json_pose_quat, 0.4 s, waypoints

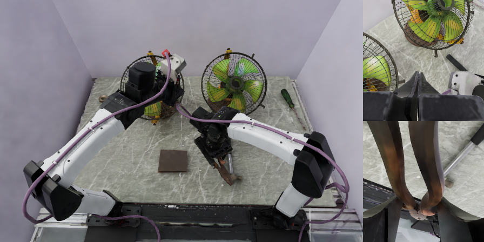R 186 -78 123, 12 3 -99, 53 -85 4, 46. L 336 50 336, 68 -65 -33, -69 -73 1, 0. Camera -162 24 872, 57 4 -82, 2 -100 -3
{"right": {"position": [0.186, -0.078, 0.123], "rotation": [0.001, 0.958, 0.278, 0.065], "gripper": 0.046}, "left": {"position": [0.336, 0.050, 0.336], "rotation": [0.217, 0.759, -0.298, 0.536], "gripper": 0.000}}

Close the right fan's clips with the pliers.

{"right": {"position": [0.208, -0.086, 0.170], "rotation": [-0.020, 0.891, 0.369, 0.263], "gripper": 0.000}, "left": {"position": [0.340, 0.044, 0.336], "rotation": [0.217, 0.758, -0.301, 0.537]}}
